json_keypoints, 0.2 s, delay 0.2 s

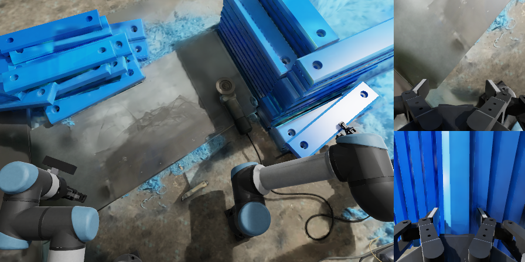R 195 -818 86, 99 16 -2, -2 1 -100, 56. L 318 279 306, -2 1 -100, -67 -74 1, 85. Camera 66 -71 1209, 30 -13 -94, -39 -92 0
{"right": {"points": [76.1, -837.3, 89.1, 195.5, -818.4, 124.3, 193.6, -818.1, 48.4]}, "left": {"points": [321.0, 277.3, 425.9, 283.4, 239.5, 306.3, 353.4, 317.6, 305.6]}}

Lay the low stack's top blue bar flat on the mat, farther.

{"right": {"points": [75.9, -837.8, 92.6, 195.3, -818.7, 127.6, 193.3, -818.8, 51.2]}, "left": {"points": [321.0, 277.3, 425.8, 283.4, 239.5, 306.2, 353.4, 317.7, 305.5]}}
